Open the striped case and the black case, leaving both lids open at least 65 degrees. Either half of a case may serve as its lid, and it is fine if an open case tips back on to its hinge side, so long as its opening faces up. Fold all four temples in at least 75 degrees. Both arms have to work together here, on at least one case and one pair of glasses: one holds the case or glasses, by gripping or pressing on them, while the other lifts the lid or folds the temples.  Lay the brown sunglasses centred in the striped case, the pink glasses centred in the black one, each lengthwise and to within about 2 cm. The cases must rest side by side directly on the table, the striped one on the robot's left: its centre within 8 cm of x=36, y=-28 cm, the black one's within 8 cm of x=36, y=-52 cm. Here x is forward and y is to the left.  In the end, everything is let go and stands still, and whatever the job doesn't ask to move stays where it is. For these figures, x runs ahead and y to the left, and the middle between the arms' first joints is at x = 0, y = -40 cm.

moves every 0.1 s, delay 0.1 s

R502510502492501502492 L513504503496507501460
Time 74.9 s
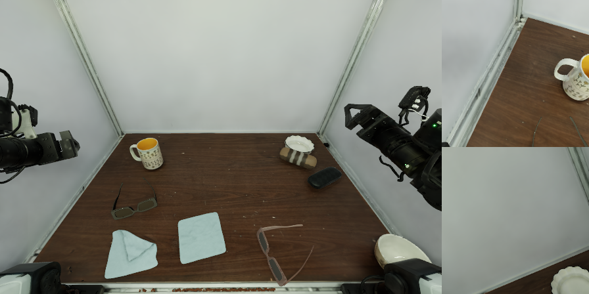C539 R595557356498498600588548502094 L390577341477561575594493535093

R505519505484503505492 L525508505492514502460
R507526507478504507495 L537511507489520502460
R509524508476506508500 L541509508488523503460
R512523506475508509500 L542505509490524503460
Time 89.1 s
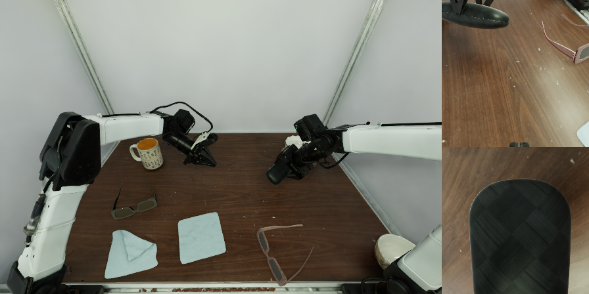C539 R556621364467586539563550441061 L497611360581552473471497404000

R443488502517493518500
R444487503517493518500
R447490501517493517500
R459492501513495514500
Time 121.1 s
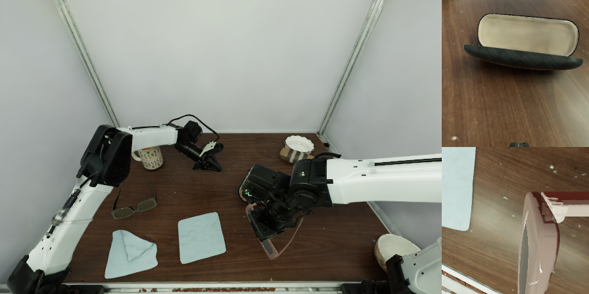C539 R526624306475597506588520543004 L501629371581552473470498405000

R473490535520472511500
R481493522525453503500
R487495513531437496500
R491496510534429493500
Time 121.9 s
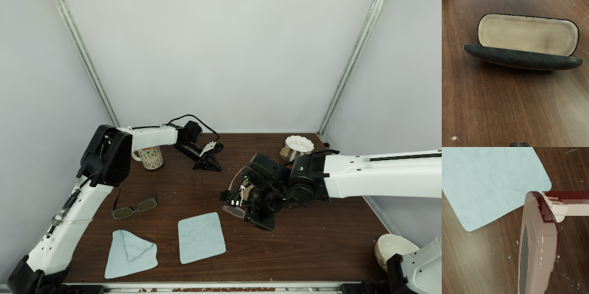C539 R519621314463592514514491599004 L501629371581552473470497405000

R496499507529442493500 L478479482
R496499507528444493500 L476466485504498497500
R497499507528443493500 L478460488506498495500
R498500506525449494500 L479469486504498496500
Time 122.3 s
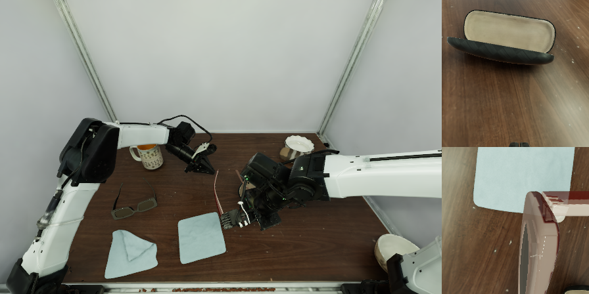C539 R518621315462591514457469585004 L494625364581552473473493404000

R489499518523462500500 L478472483503499496500
R481499531521475506500 L478473482503499496500
R477499538518484510500 L479476481502500496500
R474501543517489513500 L478473480503500495500
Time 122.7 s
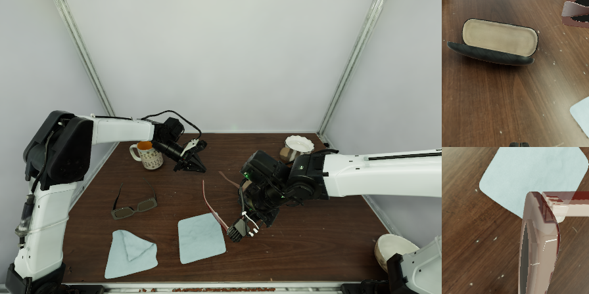C539 R516620319457589518431455557004 L486617359582552477476494403000

R472500541516490514500 L478472480503500495500
R471497538515491515500 L479474478501500495500
R478497528512493512500 L486480484500501496500
R480496524510494511500 L493488489500502496500
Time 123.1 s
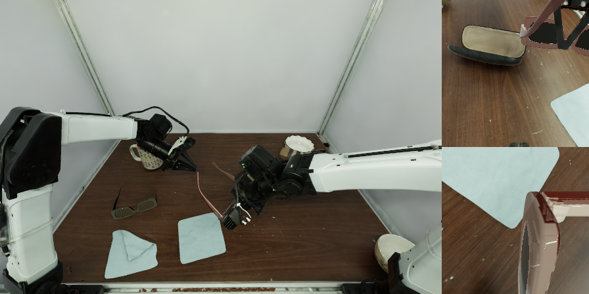C539 R509621330448581525432442545004 L479610354584551480479497402000

R483495521509495510500 L498496492499502497500
R484496521508495509500 L500500493498502497500
R487497520508496508500 L500499494498502497500
R488495518507496508500 L500497495499502497500
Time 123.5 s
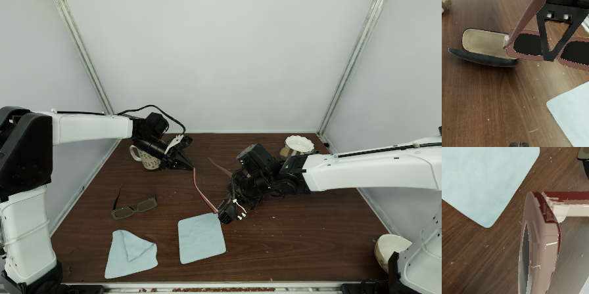C539 R505621334442576529434435538004 L478608353584551480479498402000

R488493516507497508500 L500497495499502497500
R489494515506497507500 L500498495
R489494515506497507500 L500499497
R490495515505497507500 L500499498
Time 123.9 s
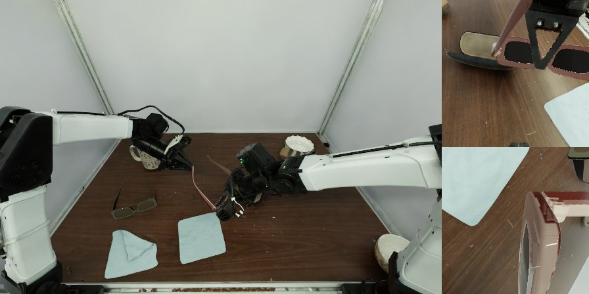C539 R503621337439573531436432534004 L478608352585549479477498403000

R491494515505498507500
R492493513505498506500
R493492510504498505500
R494493508503499505500
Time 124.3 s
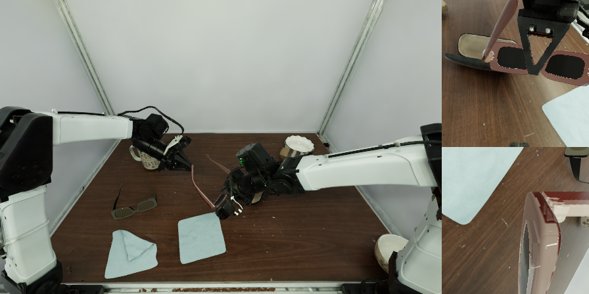C539 R502621339437571531437430532004 L478608352585548478477497403000

R495493508503499504500
R495493508503499504500
R496494507502499504500
R497496505502499503500
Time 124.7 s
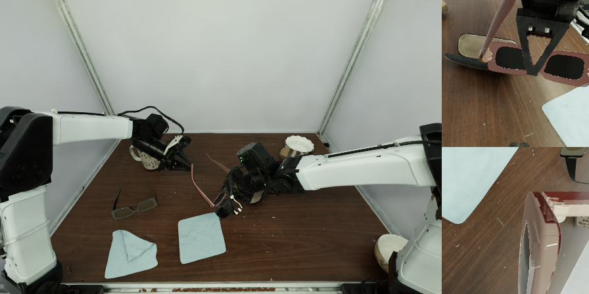C539 R502620340436569532438428531004 L478608352585548478477497403000

R497497503
R498498501
hold
hold
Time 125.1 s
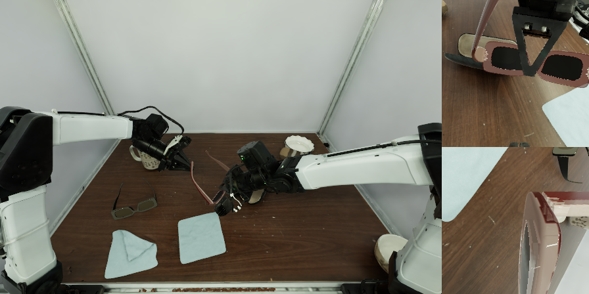C539 R501619341434567533439426529004 L478608352585548478477497403000

hold
L512501509
L524503518
L534504526
L540512533
L541521533498499502500
